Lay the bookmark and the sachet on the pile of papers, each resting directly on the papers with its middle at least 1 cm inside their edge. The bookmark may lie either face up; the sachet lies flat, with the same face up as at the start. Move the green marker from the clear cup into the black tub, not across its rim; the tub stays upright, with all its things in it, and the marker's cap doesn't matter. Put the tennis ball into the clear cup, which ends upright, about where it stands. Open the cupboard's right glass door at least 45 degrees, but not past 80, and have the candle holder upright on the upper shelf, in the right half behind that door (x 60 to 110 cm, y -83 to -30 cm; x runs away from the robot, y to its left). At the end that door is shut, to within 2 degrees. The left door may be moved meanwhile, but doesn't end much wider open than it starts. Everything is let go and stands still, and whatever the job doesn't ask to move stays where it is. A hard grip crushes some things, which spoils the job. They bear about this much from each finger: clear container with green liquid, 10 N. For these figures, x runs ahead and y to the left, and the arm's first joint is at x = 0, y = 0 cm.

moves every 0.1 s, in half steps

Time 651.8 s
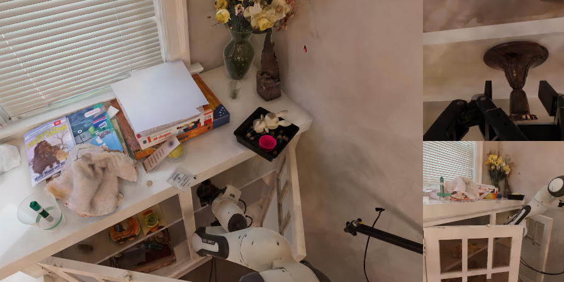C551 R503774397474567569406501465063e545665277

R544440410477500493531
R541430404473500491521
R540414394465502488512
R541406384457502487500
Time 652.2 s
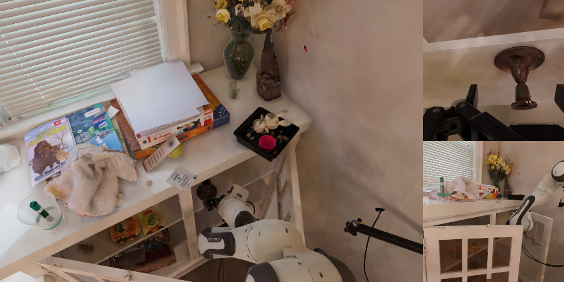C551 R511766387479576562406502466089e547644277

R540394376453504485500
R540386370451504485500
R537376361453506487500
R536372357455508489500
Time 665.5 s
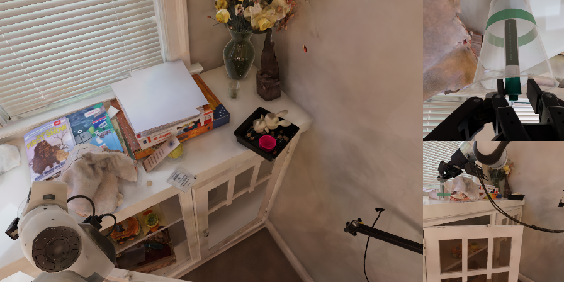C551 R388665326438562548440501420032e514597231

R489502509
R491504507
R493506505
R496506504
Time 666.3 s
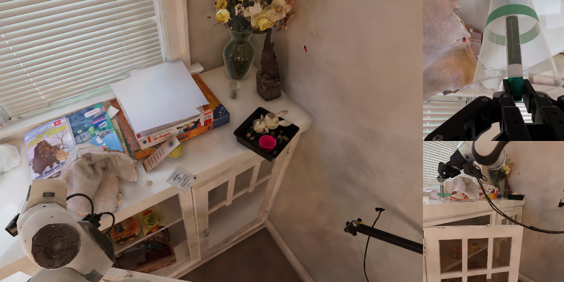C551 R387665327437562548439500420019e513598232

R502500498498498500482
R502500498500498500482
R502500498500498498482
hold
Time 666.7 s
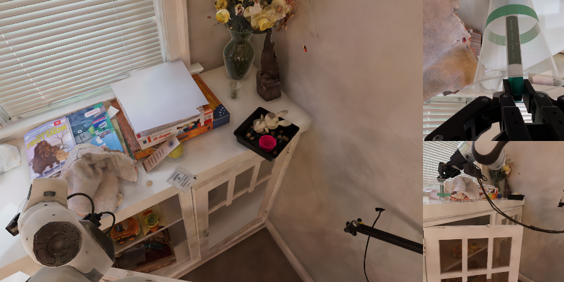C551 R387665327437562547440499420019e514598233

hold
hold
hold
hold
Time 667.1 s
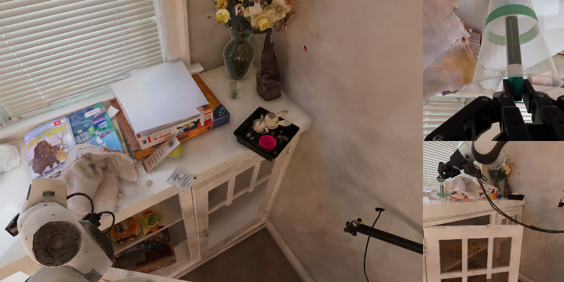C551 R387665327437562547440500420018e514598233

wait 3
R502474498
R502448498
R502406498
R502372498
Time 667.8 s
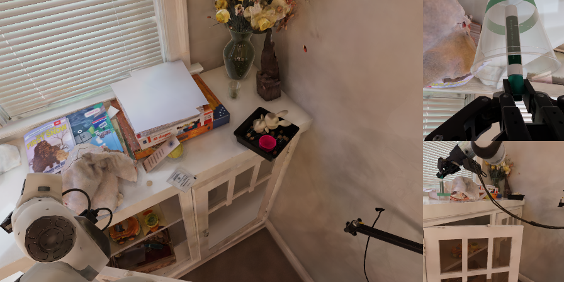C551 R386661327437562547440500420018e515597232

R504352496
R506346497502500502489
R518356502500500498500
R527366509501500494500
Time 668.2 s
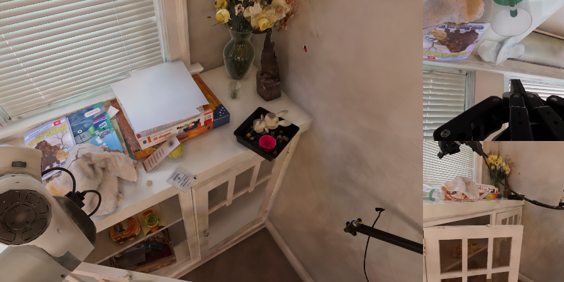C551 R387638326437562547440500420000e519592228

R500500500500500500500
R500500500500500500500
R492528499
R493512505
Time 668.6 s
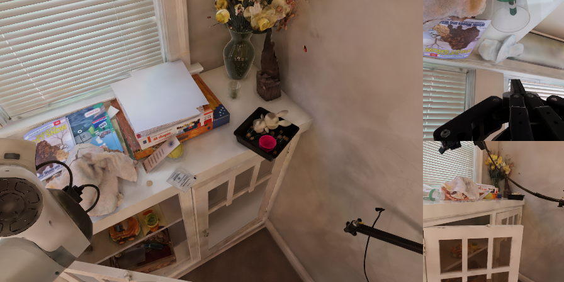C551 R388633326439564546441501419000e521591227

R495500508
R497498508
R497498508
R518502518499504506534
R539506530497508510534
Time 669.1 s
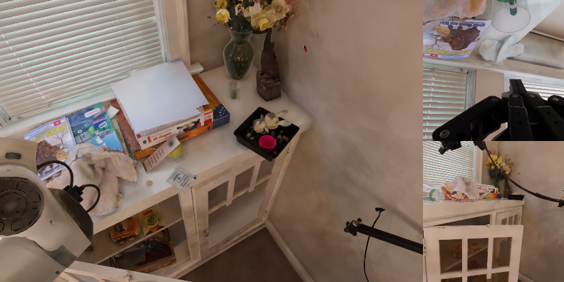C551 R389633327438564546440500420007e522591228

R579514549490514515532
R614520559486518519522
R644522564484520520513
R660522562481522522500
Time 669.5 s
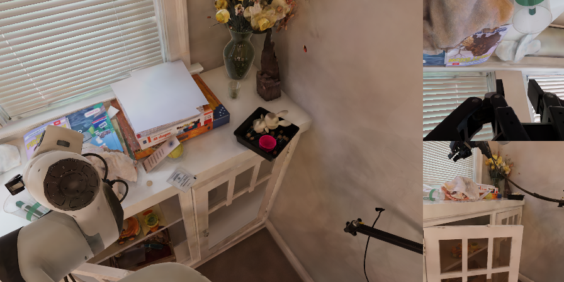C551 R403636338436562546434487426034e527589230

R663522556481522522500
R661522552482522520500
R660522550482522520500
R659522554482524520500
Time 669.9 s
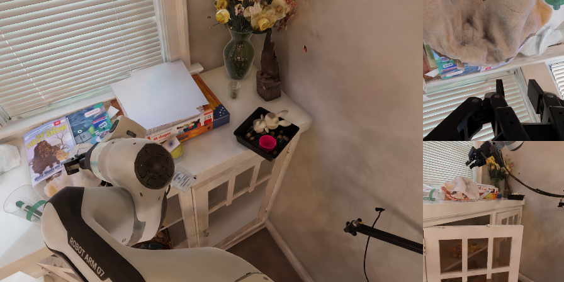C551 R426640349434559546429470437034e536585230

R661526558480526520500
R662530560478526522500
R649540554475526525500
R635544549475526529500
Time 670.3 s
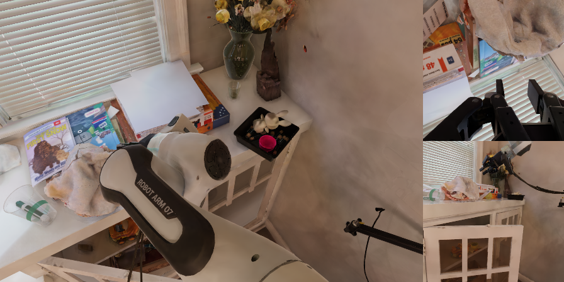C551 R450644361433556549426454452034e542584230

R605552538476526532500
R577556529478526532500
R546560517480526532500
R525566513481526530500
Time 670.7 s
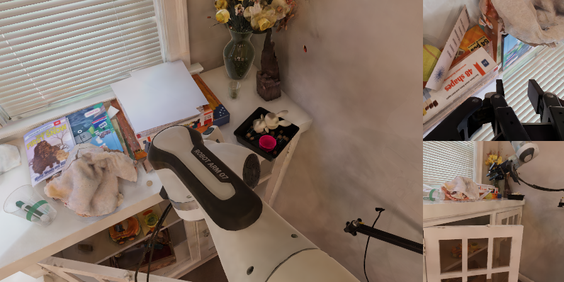C551 R461651365431550553429438466034e545584232

R511568511483524528500
R507568511485524527500
R507560513487522523500
R508552515490520519500
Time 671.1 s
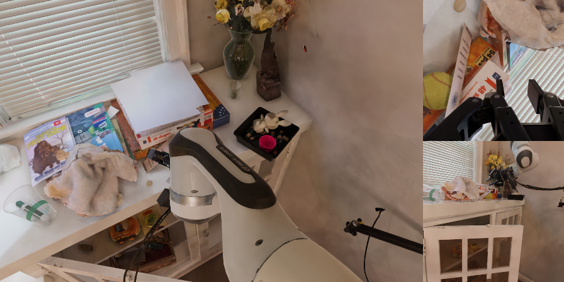C551 R461659365429543556438425478034e544586235

R510534517493514511500
R510520517495510506500
R508508515498506502500
R509504513
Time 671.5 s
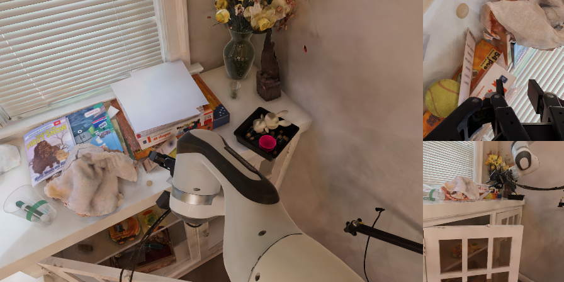C551 R461663366430540558441421483034e544587237

R509506513
R509508511
R509510511
R507510509
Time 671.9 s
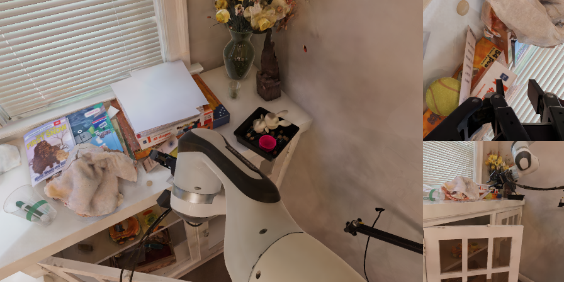C551 R462663367430540559441421484034e544587238

R506506505
R502504502
hold
hold
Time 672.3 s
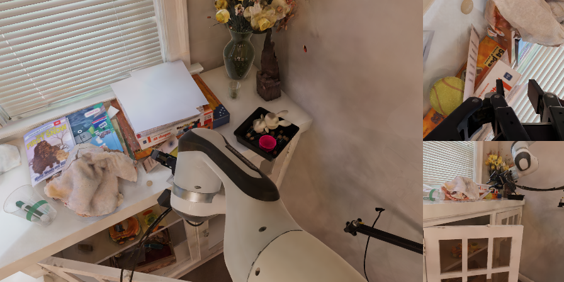C551 R462664367431541559440421485034e544588238

hold
hold
R508522505
R515544510500496502500
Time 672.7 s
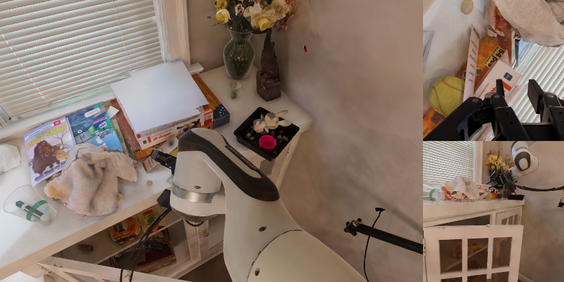C551 R462665367431541560440421485034e544588239

R522570520500494502500
R525590527500490504500
R512582534501490506500
R496566536501492506500
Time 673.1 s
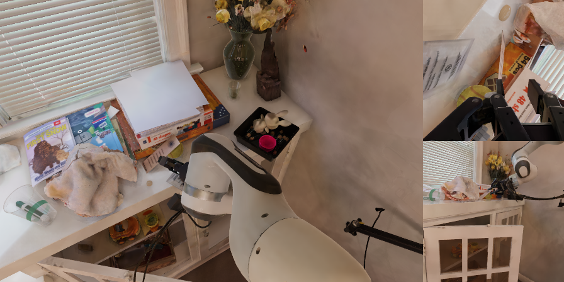C551 R466677370430542558440421484034e544592244

R476542538501494506500
R460526536502496504500
R452516535502496504500
R450516533
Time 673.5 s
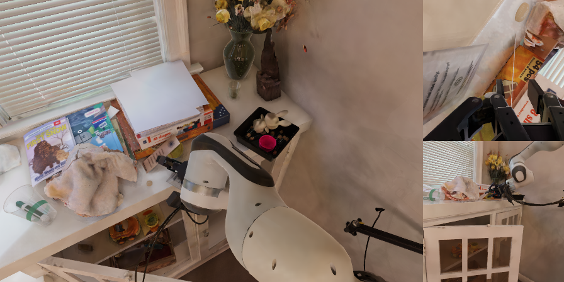C551 R463682375428541557442420483034e543597250

R465514524
R480512518
R493508511
R499504508
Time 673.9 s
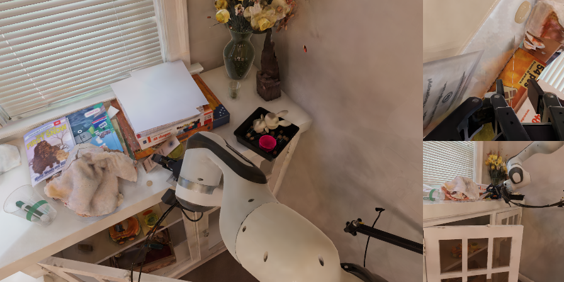C551 R458683378427539557443419483034e541600253

hold
hold
hold
R496502498
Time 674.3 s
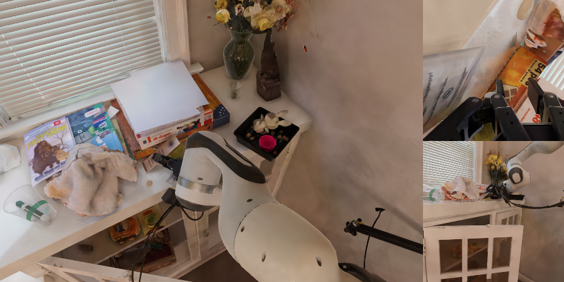C551 R458683378428540557442420482034e541600253

R498502498500498500466
R500500498500500500466
R502500500498500502468
R500500498498500502479
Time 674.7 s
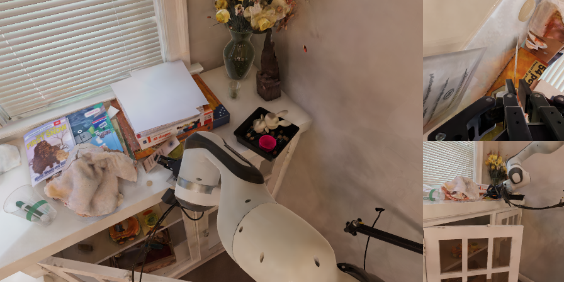C551 R458683378428540556442421482007e540600253

R500500498498500502488
hold
hold
hold
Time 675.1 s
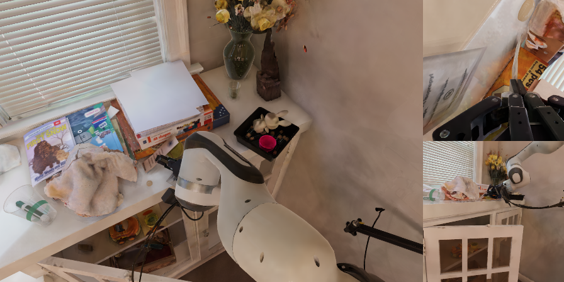C551 R458683378428540556442420482002e540600253

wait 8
R501486488
R503472476
R512454463498500502498
R520438450494502503498
R531426441487504505498
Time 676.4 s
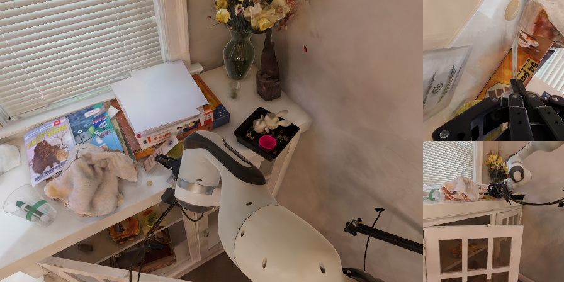C551 R459681377428540556443420484002e541598251

R541418438481506506498
R542418444477506508498
R541420452475508509498
R534426462472508513498
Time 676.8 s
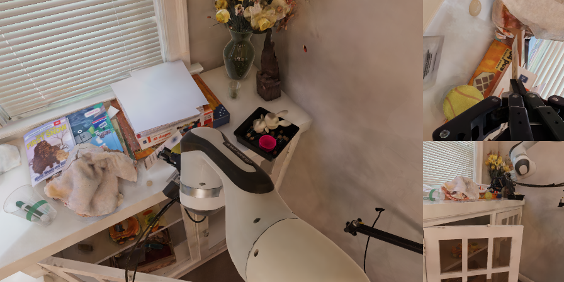C551 R463668371428543554446416496002e544590242

R528430469470508515498
R523430476468508517498
R520428482466508516498
R520426484466508516498
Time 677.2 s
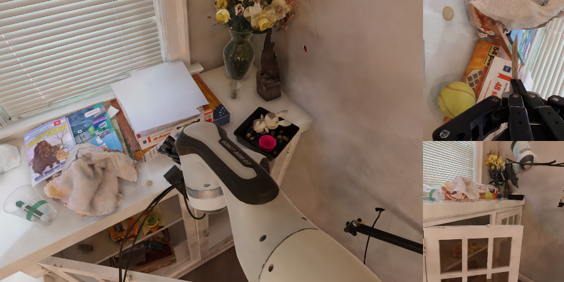C551 R466658370427546550453413512002e546587237

R521424488466508518498
R524422499464510518498
R527420511462510518498
R527424531464510516498
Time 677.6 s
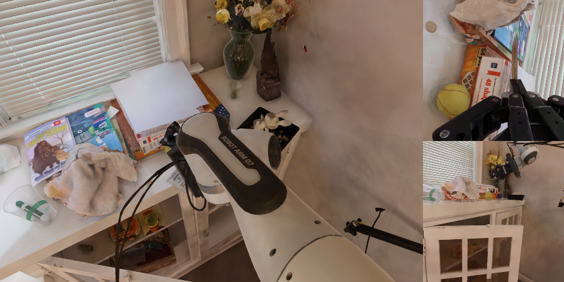C551 R468650369425549545459413528002e547585234

R525432549466512516498
R526452579470512513498
R523470605473512509498
R519488621475510507498
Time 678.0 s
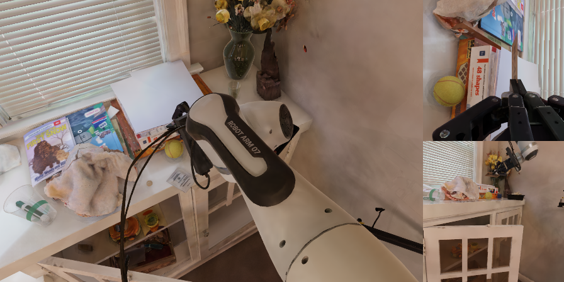C551 R474641378426553541466418546002e548587239

R514496630479510506498
R510500632481510504498
R506498629483508504498
R499496619487506505498
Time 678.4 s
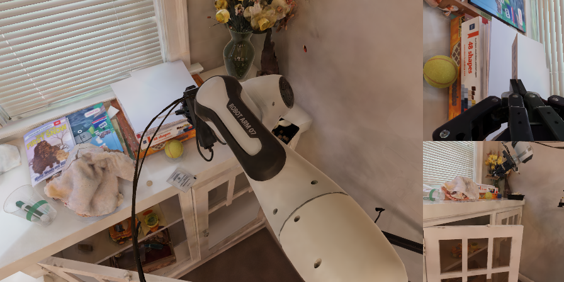C551 R477643392428558539469423556002e547596250

R494496608491506505498
R487500597496504504498
R482502589498502504498
R477508578
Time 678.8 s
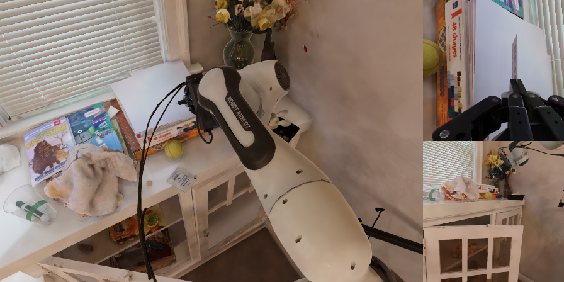C551 R478645405429560538471427561002e545610262

R474512572
R478516556
R481518542
R487518527
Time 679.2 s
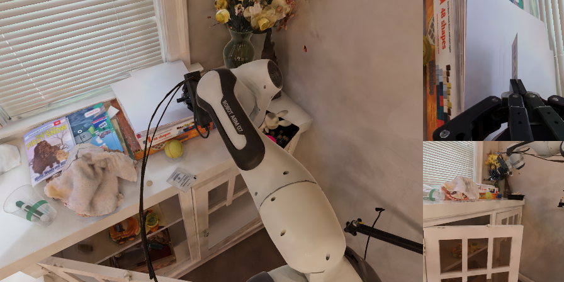C551 R476650412429559537471427562002e543621269

R490518517
R495516511
R495516510
R495506508
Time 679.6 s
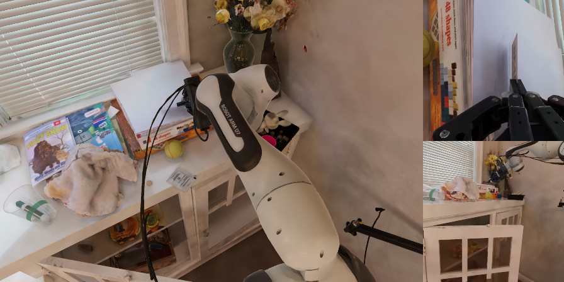C551 R475655412429560537471428563002e543624270

R495498508506500503498
R495492508506500503498
R495490508506500503498
R495490508506500503498
R495490508506500503498
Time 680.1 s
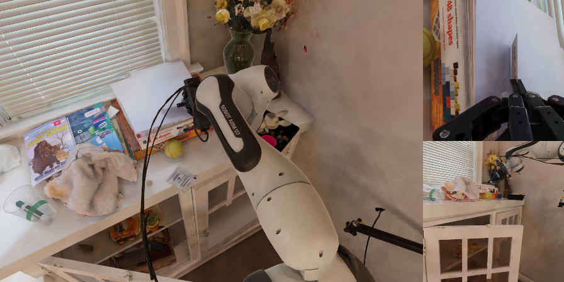C551 R475655412429560537471428563002e543625271

R495490508506500503498
R497492508506500503498
R497494506504500502520
R500496504502500502520
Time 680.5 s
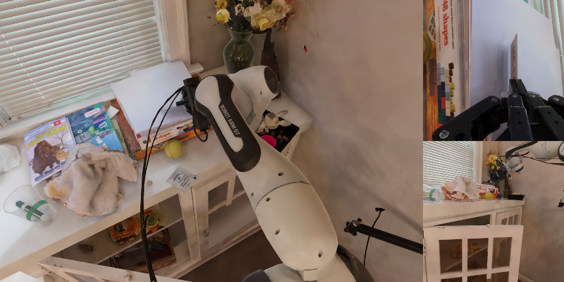C551 R475654413428559538472426561008e543625271

R500498502502500502519
R502500502502500500509
hold
hold
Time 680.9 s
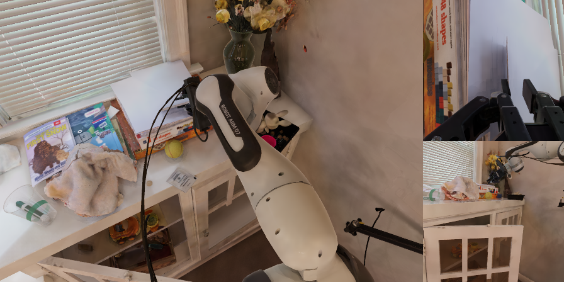C551 R475654413428558538472426561022e543625271

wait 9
R513492491
R528484485
R545472475
R558462462
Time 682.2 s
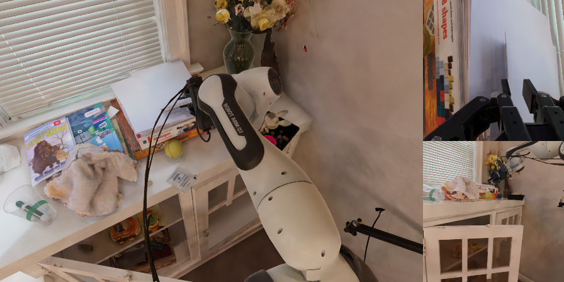C551 R478653414428558539472425560022e544622269

R576442446496496500500
R588430431496494498500
R574442413505480490540
R555462399512466481540
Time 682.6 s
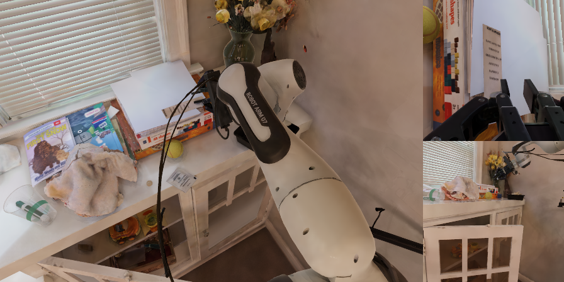C551 R489645411429558541471424558024e549613265

R526488394521454474540
R504508394525448471540
R491522396528446467536
R489526400530444465527
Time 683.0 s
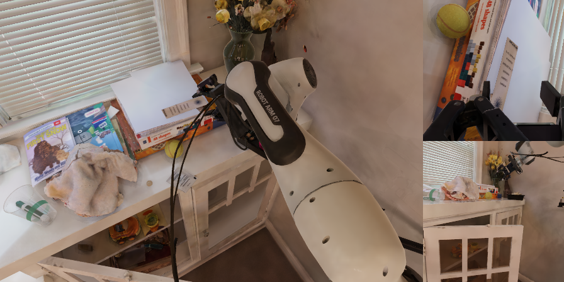C551 R492645399429562534448422534066e551603258

R493524401530444463518
R497522401532444463508
R499518401532444463500
R499518401532444463500
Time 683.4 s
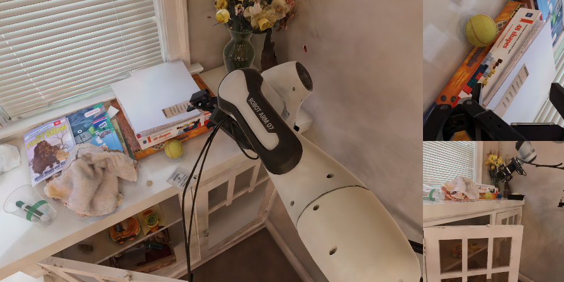C551 R491649390433569528429429504079e551598253

R498518403532444463500
R498518405534444462500
R500518407534446462500
R500518409536446462500
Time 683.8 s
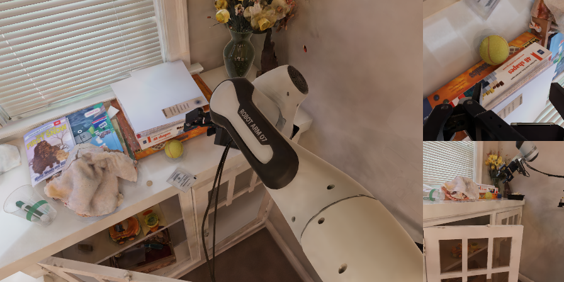C551 R490652380438575523422444473079e551592246

R497520413538448462500
R497524415538448462500
R497534421536450464500
R496542425536450464500
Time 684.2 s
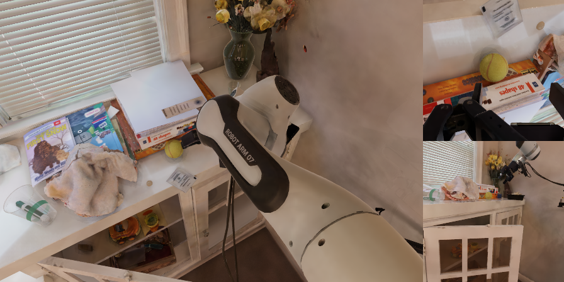C551 R489656371444580523424462448079e551588240

R497552433534452465500
R495560439532454467500
R494566445530456467500
R493570449530456469500
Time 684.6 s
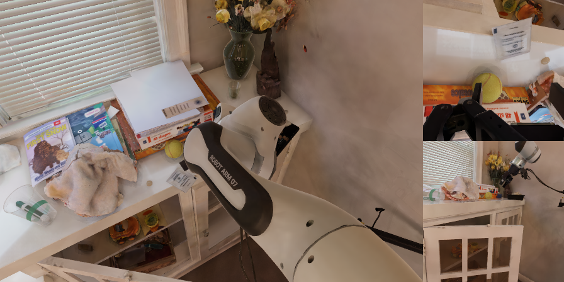C551 R488665364451584524434483427079e550586236

R493558455525462473500
R494546461520470478500
R497520472514480485500
R500502480509488489500
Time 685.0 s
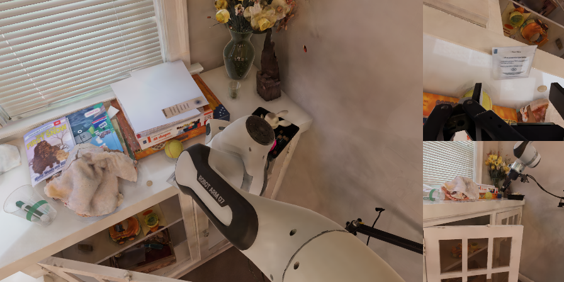C551 R487675360456586526445496417079e549585235

R500490486507492493500
R499484488505494494500
R497486488505494494500
R497488488505494494500
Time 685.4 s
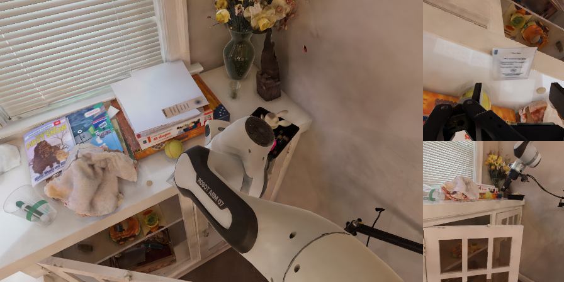C551 R488675359457586526446499416079e549585234

R497490490502496496500
R499494492
R502498496
R504500500
